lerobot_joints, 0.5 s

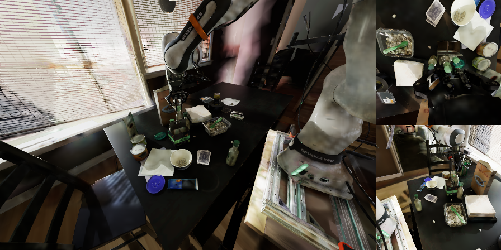R joints 8 19 -2 -114 1 133 33, 603 70 230, 0 0 -100, 44 90 0, 27. Camera 193 497 541, 50 -63 -59, -80 -60 -4
{"j1.pos": 8.4, "j2.pos": 19.4, "j3.pos": -2.0, "j4.pos": -113.5, "j5.pos": 0.6, "j6.pos": 132.6, "j7.pos": 33.0, "grip.pos": 31}

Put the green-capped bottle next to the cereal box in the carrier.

{"j1.pos": 8.3, "j2.pos": 22.2, "j3.pos": -2.0, "j4.pos": -112.9, "j5.pos": 0.9, "j6.pos": 134.6, "j7.pos": 32.8, "grip.pos": 0}
